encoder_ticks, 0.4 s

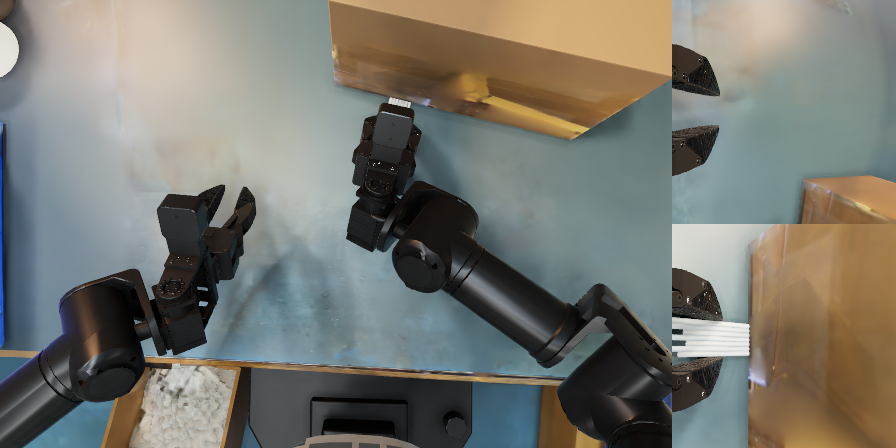R joints -31 -17 62 -87 -74 12 -70, 518 -52 10, 68 -16 -72, -23 -97 0, 36. L joints 5 58 -30 -133 77 27 55, 388 203 79, 69 -5 -72, -8 -100 0, 29. Camera 298 -3 871, 5 5 -100, 2 -100 -5
1692,1856,2748,1061,1210,2183,1246,36,2102,2705,1708,534,2921,2355,2679,29

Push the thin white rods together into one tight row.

1692,1856,2748,1061,1210,2183,1246,50,2102,2705,1708,534,2921,2355,2679,30
